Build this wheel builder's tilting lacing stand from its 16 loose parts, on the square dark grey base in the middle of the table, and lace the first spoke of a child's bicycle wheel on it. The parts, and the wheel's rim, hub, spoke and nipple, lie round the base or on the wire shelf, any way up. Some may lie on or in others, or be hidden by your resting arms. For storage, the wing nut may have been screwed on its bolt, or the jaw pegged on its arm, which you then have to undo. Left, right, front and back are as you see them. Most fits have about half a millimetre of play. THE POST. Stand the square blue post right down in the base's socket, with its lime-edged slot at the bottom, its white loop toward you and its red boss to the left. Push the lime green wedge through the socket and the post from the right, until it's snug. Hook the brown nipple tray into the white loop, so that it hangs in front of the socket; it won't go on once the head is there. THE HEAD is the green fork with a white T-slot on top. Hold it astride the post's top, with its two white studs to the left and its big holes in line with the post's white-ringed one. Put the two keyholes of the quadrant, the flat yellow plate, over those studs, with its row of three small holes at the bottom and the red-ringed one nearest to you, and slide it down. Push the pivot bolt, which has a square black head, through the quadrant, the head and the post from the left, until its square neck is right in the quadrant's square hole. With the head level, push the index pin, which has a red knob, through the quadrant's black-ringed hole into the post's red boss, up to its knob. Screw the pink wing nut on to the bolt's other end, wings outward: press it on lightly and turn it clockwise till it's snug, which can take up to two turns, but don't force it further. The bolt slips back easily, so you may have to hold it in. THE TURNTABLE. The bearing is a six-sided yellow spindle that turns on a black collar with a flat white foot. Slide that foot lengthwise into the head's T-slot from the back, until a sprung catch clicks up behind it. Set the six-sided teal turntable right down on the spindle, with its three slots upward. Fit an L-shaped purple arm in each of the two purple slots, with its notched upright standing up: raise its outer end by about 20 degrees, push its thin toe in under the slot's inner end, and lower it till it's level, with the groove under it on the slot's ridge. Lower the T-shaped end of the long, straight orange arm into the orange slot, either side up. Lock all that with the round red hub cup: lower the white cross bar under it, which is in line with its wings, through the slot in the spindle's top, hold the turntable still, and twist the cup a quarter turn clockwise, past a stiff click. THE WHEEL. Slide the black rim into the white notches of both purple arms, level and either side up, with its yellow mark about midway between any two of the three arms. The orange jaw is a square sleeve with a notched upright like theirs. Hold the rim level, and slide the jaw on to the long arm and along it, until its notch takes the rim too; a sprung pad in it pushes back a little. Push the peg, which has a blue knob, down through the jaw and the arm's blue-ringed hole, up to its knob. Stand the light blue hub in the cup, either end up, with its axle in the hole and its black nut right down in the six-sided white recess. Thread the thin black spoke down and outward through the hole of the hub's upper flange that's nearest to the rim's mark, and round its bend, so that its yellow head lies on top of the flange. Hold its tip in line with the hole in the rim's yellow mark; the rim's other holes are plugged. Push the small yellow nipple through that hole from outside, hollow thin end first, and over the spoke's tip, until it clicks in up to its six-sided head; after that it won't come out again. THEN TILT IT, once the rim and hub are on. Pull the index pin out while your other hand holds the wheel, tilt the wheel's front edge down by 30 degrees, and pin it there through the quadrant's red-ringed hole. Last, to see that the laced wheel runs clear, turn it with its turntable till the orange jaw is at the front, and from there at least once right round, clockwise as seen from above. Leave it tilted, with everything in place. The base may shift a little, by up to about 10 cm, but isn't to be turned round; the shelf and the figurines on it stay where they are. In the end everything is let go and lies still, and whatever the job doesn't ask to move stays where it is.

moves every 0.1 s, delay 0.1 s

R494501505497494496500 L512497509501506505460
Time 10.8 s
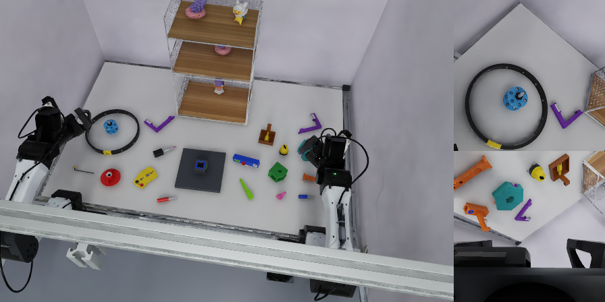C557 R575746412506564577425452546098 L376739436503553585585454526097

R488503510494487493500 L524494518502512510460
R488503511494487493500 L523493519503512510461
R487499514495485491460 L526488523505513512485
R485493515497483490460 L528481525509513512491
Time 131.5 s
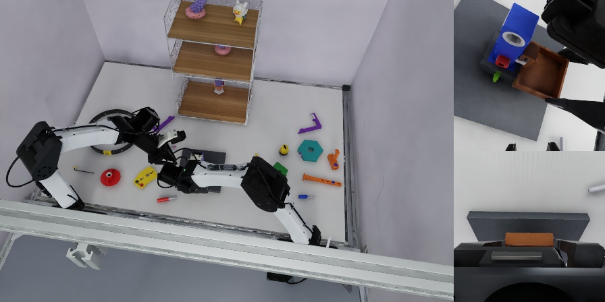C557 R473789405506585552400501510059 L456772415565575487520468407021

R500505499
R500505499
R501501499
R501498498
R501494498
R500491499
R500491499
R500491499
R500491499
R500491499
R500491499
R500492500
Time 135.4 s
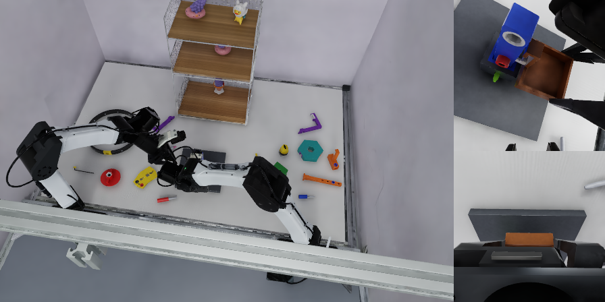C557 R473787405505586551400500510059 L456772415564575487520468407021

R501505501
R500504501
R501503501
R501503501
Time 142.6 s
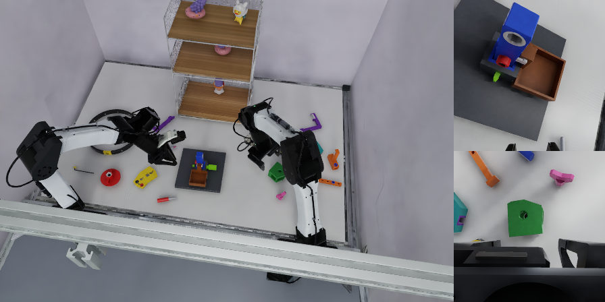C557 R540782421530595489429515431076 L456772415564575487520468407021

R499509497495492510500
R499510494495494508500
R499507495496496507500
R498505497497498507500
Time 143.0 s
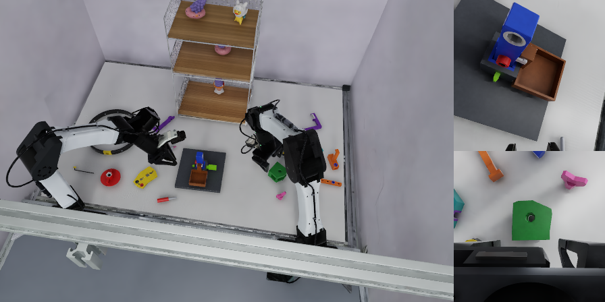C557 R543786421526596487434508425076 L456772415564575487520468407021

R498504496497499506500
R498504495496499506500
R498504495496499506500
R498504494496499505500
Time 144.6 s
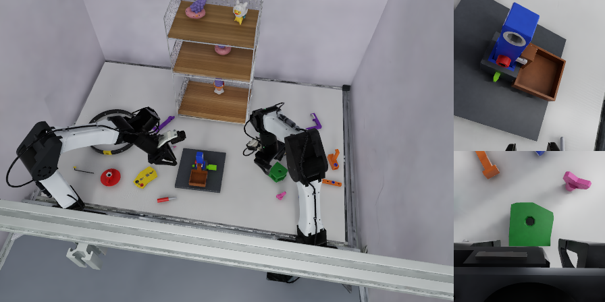C557 R544789420521596483436501423076 L456772415564575487520468407021

R500498502
R500498503
R500499503
R500499503
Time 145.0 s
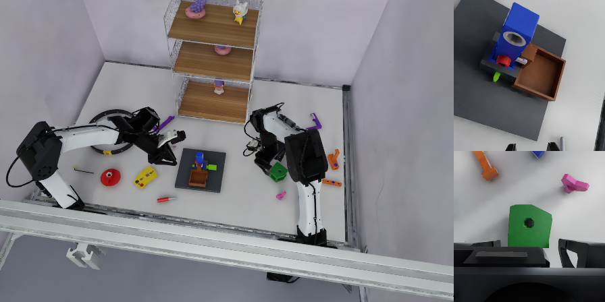C557 R544789419521596483436500423076 L456772415564575487520468407021

R500500502
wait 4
R501507502502500501500
R501513503
R502517503
R503516500
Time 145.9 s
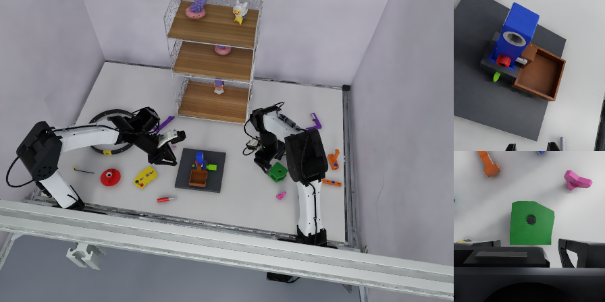C557 R543790421520597485436501423076 L456772415564575487520468407021

R504517496
R504516495
R504516494
R504515494
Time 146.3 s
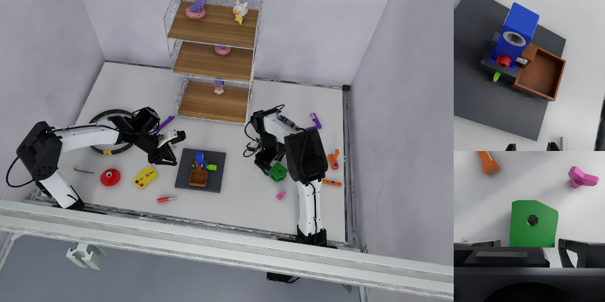C557 R544793421520597485436501423076 L456772415564575487520468407021

R504515494499501500500
R504514494
R503511495
R503510496
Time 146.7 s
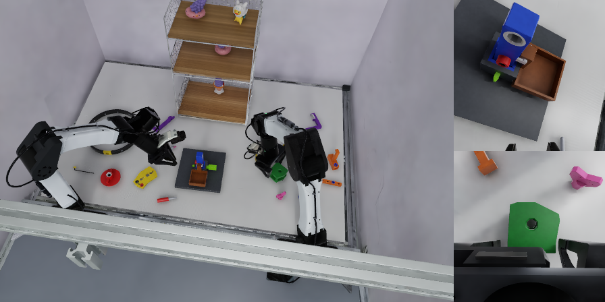C557 R545795420520597485436501423076 L456772415564575487520468407021

R503509495
R502508495
R502508495
R502507495
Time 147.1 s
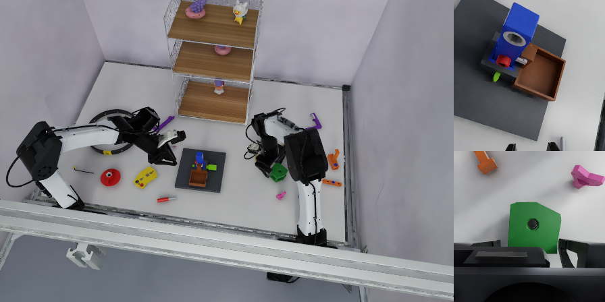C557 R545796420520597485436501424076 L456772415564575487520468407021

R502506495
R501504497
hold
hold
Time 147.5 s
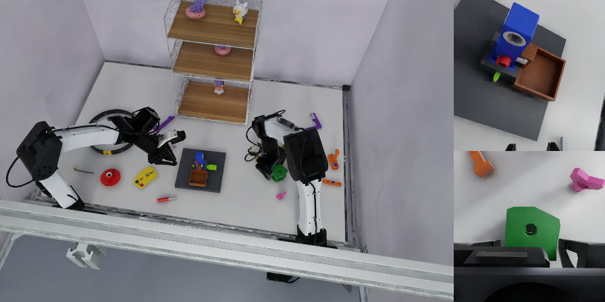C557 R545797419520597484435501424076 L456772415564575487520468407021

hold
hold
hold
R500499498499500500460 L500500502
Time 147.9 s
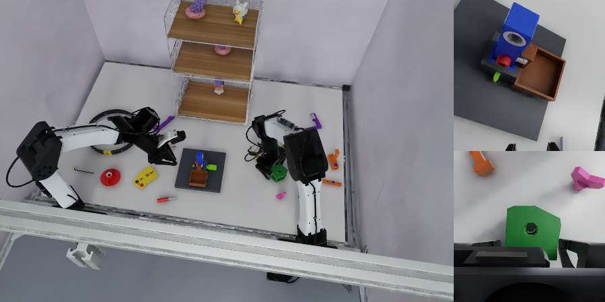C557 R545797419520597484435501424076 L456772415564575487520468407021

R500499496498501500460 L500500503501500500500
R494486500500501503460 L501501503508500501500
R489473504503501505460 L502503503514500502500
R488468506504501506460 L503503502516500502500
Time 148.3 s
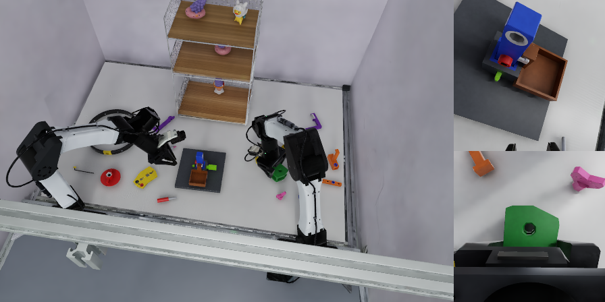C557 R545797419519597484435500424053 L455773415564576489521470407021

R476466515510501511460 L504499501520500502500
R466467521515501515490 L506493503524500500500
R468470519514501514490 L505490505522500499500
R460473525517500517490 L505488506524500498500
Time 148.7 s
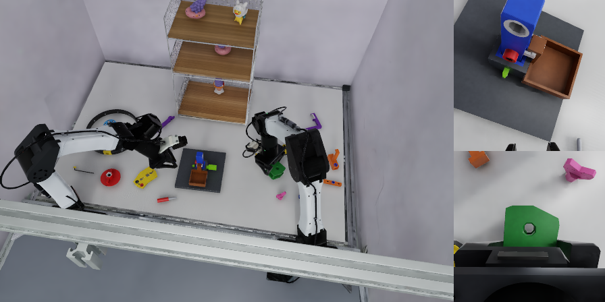C557 R541794421511598487434497424053 L455776414560580500522484404021

R454475527518500520490 L505487508526499498500
R461477525516500517490 L505489506521499498500
R457473525517500519490 L505486506523498498500
R455471524518500521490 L505482508525497497500
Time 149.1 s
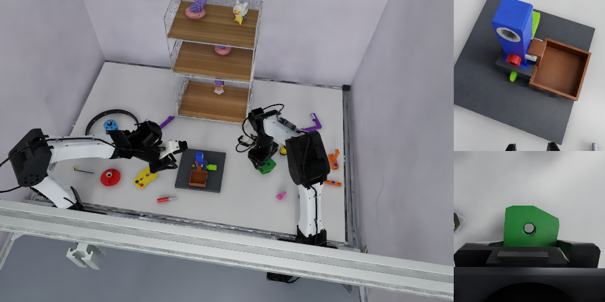C557 R532792425498600496435496424053 L456775414559580514522501402021

R462473520515500518490 L503485507521497497500
R457470520516499520490 L503479507524496496500
R453467521517498522490 L503475511526494495500
R460469518515498519490 L502478510523495495500
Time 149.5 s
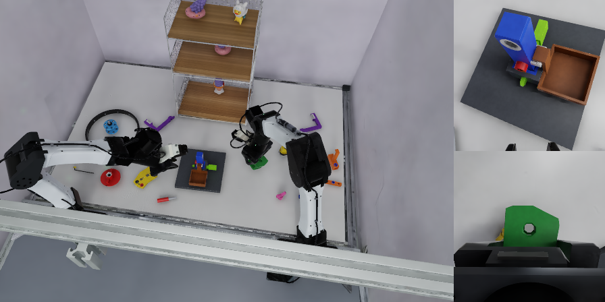C557 R522789430483598506437494423053 L456772414558575531524521405021

R456464518516497521490 L501473508524494494500
R453458519517496523490 L499470509525492493500
R459461516515497520490 L499473508522493493500
R455456515516496522490 L501479504515496494500
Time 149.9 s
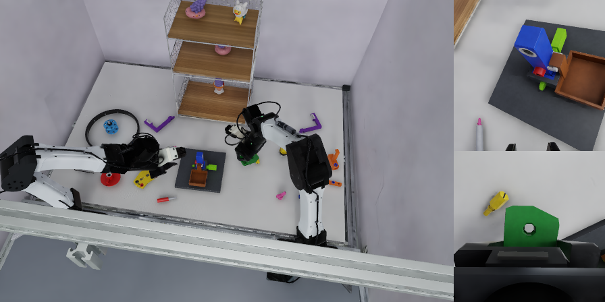C557 R514786432470595513439492421053 L456769414558568545527536411021

R452452514516495524490 L502486504508498496500
R459456513515495521490 L502491503504499497500
R456450511516494523490 L502492502503500498500
R454445510517493525490 L502492502503500497500
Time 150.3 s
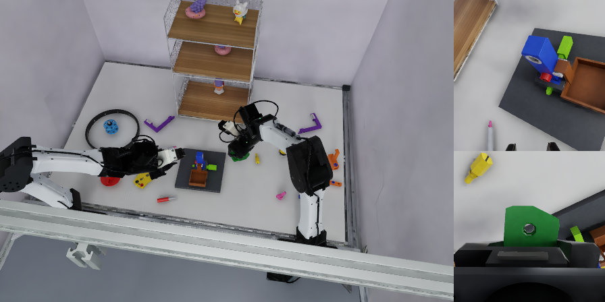C557 R506781434457588518444490418053 L456767414559564549529541413021

R460448509515494522490 L502492502503500497500
R456442507516492524490 L502492501503500498500
R455438506517491525490 L502492501503500498500
R460442504516492523490 L502492501503500497500
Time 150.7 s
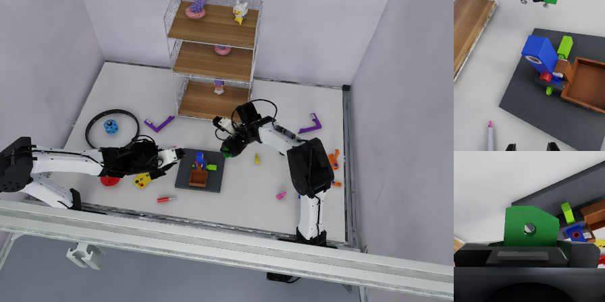C557 R497775435443579522450488414053 L456767414559564550529541413021

R459437500517490524490 L501493502503500497500
R458433498518489526490 L501494502503499498500
R463437498516490523490 L500498501
R461432495517488525490
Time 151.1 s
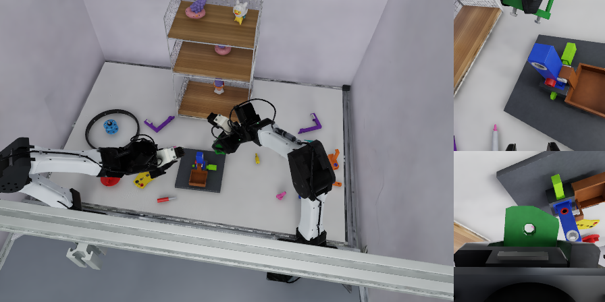C557 R490768434432569523457488411053 L456765415560561551530542415021

R461429491518487526490
R459430486520484528490 L500502499
R458431482522482530490 L500502499
R461441478523481531490 L500502499
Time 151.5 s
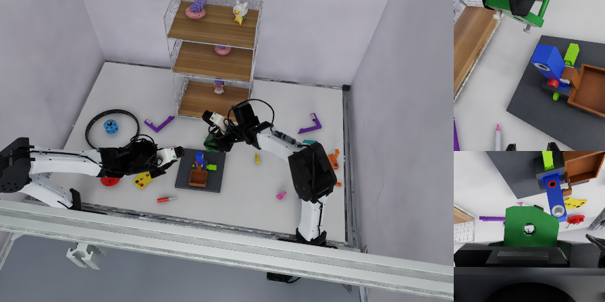C557 R482761431420556521467489406053 L456764415560560552531543415021

R465450478523482529490 L500502499
R473455481520485525490 L500502500
R479458487518488521490 L500502500
R483465490514491516490 L500502500
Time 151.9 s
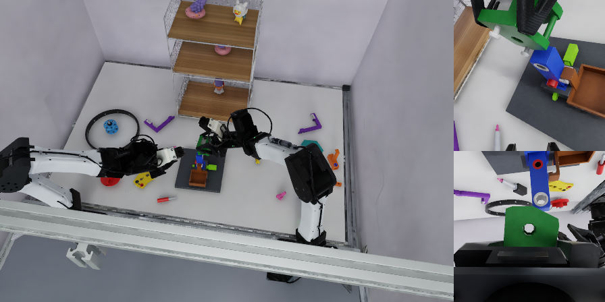C557 R475759426409539516480494402053 L456764415560560552530543415021

R487473492511493513490 L500502500
R489478493509495510490 L500502500
R489481494507495509490
R490484494506495508490
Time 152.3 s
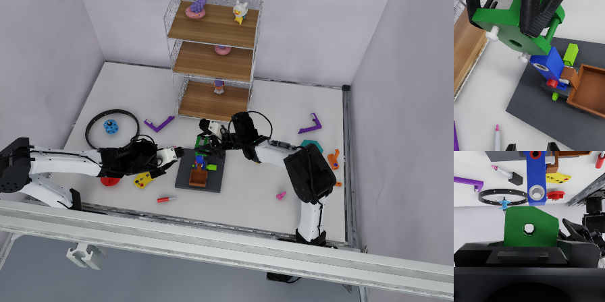C557 R474757424407533514484498401053 L456764415560560552530543415021

R490486494506495508490
R490487494506495507490
R490484495506496507490
R491484495505496506490
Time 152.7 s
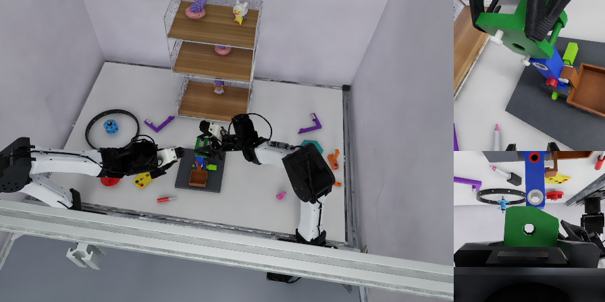C557 R474759424406531514485498401053 L456765415560561552530543415021

R491484495505497506490
R492484495504497506490
R492484495504497506490
R492484495504497505490
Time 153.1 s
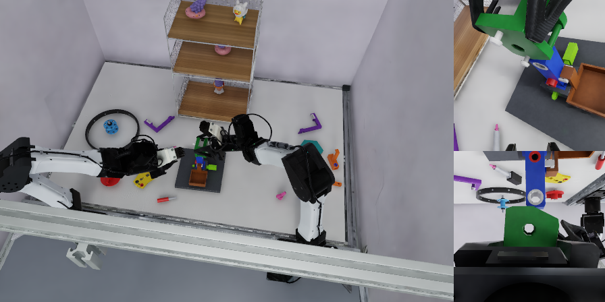C557 R473759424406530514485499401053 L456765415560561552530543415021

R492484496504497505490
R494486498504497504490
R497488501504499503490
R499491502503500502490
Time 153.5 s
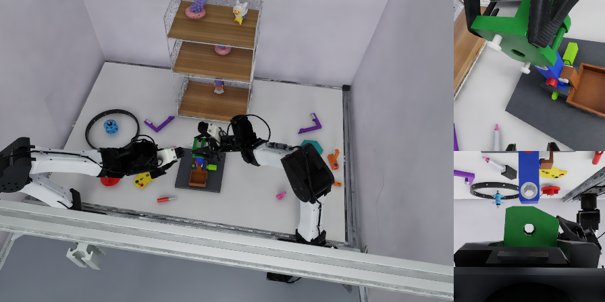C557 R471757422405528511488500401053 L456765415560561552530543415021

R500493503
R500494502
R500495502
R500496501
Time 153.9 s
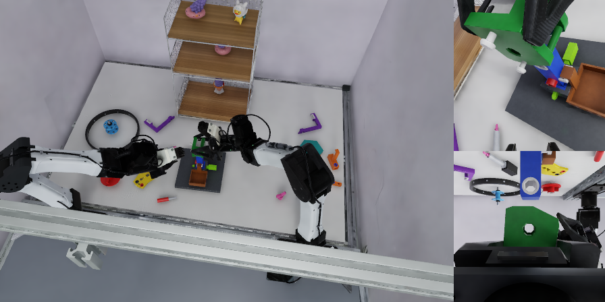C557 R471756422404526511488501401053 L456765415560561552530543415021

R500496502
R500496501
R500496501
R500496501
R500496501
R500496501
R500496501
R500497501
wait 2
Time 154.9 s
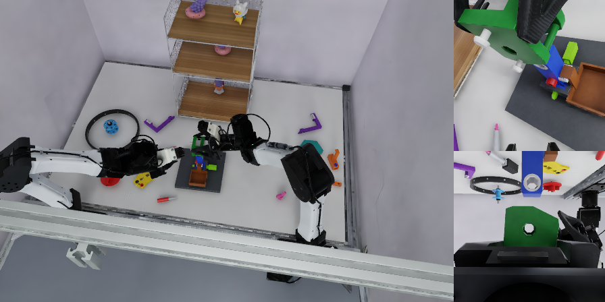C557 R471755423404526512488502401053 L456765415560561552530543415021

hold
hold
hold
hold
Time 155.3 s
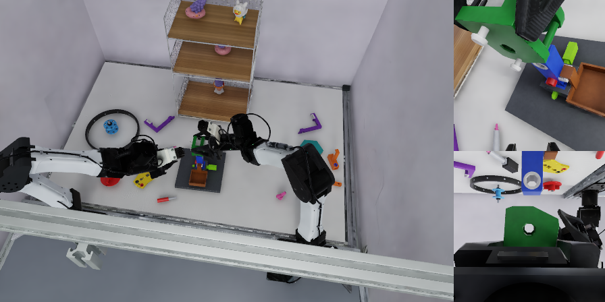C557 R471755422404526512488502401053 L456765415560561552530543415021

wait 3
R500503500
R500505501500500501490
R500508500
R501511500
R500513499
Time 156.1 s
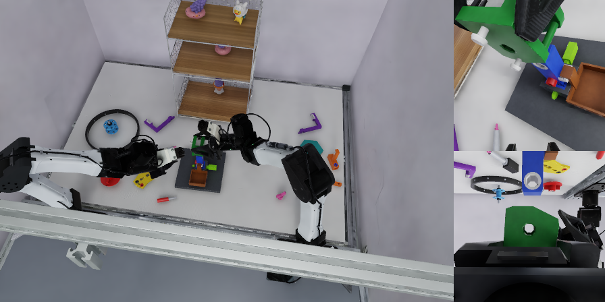C557 R471754423404526512488502401053 L456765415560561552530543415021

R501514499
R501516498
R501518497497500500490
R501518497496500499490
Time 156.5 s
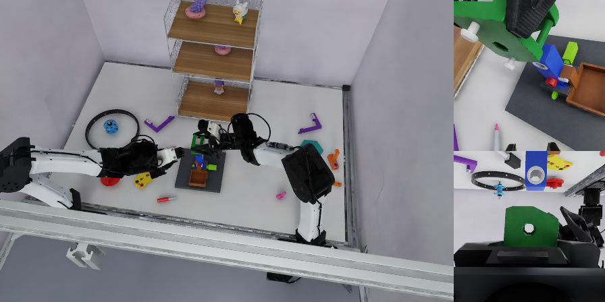C557 R471753423404524513488504401053 L456765415560561552530543415021

R501519497496500499490
R501519497496500499490
R500516498497500499490
R500509498
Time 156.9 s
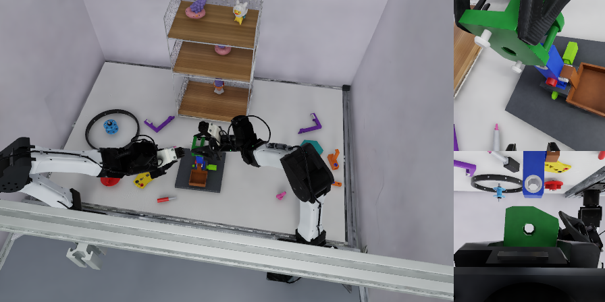C557 R471756423404524512488502401053 L456765415560561552530543415021

hold
R500496500
R500497500
R500498500
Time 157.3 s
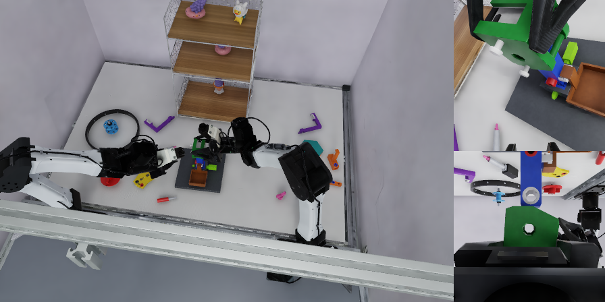C557 R471758422404525512488501401053 L456765415560561552530543415021

R500498500
hold
hold
hold
R500498500
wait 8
R501499500
R501500500500500499490
R501500499
R501501499
R501501500
R501502500
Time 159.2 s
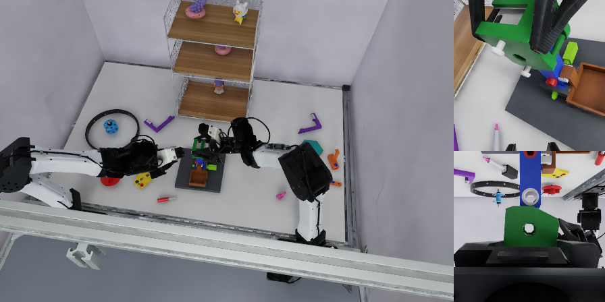C557 R471759422404525512488500401053 L456765415560561552530543415021

R501503500
R501504500
R501506500
R501507500
R501507500
R501507500
R501507500
R501507500
R501507500
R501507500
R500506500
R500505501
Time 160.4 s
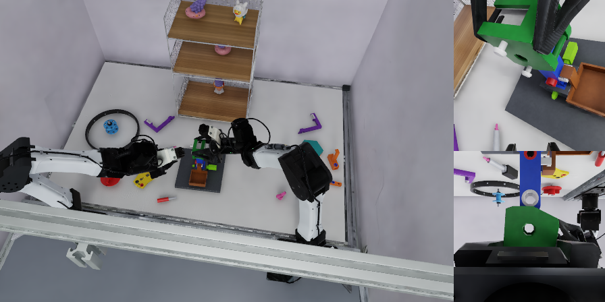C557 R471759422404525512488501401053 L456765415560561552530543415021

R500504501
R501503500
hold
hold
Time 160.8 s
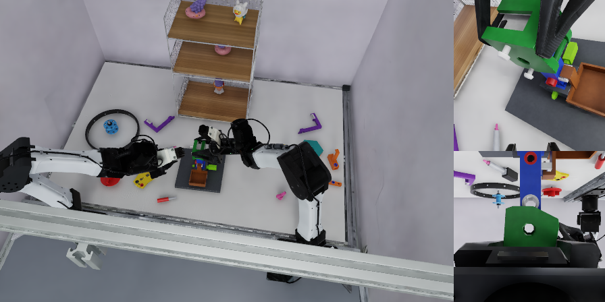C557 R471760422404525512488501401053 L456765415560561552530543415021

hold
R500505500501500500490
R500509500
R500514500
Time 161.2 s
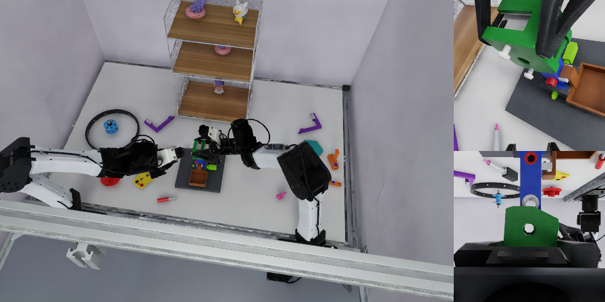C557 R471760422404525512488502401053 L456765415560561552530543415021

R500517500
R499516500
R500513500
R500511500
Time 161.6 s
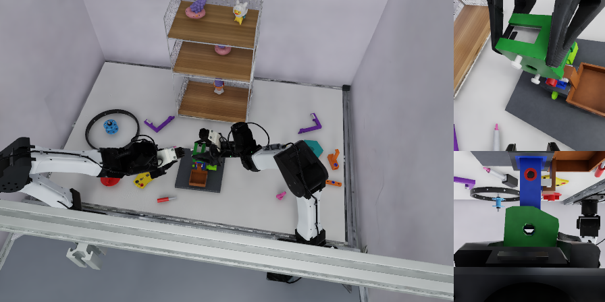C557 R471765422404525512488502401053 L456765415560561552530543415021

R500510500
R500511500499500500490
R500511500
R500511500
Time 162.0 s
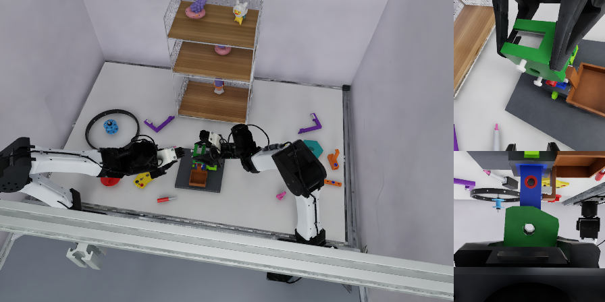C557 R471766422404524512488503401053 L456765415560561552530543415021

R500511500497501498490
R500511500497501498490
R500511501497501498490
R500511501497501498490
R500511500497501498490
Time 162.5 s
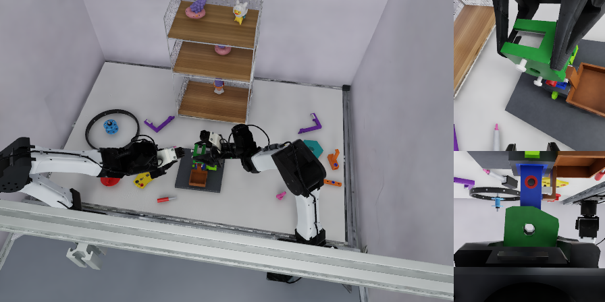C557 R471766422403523512489503401053 L456765415560561552530543415021

R500511500497501498490
R500511500497501497490
R500511499497500497518 L499502499499501501500
R500512497497499497518 L498504499
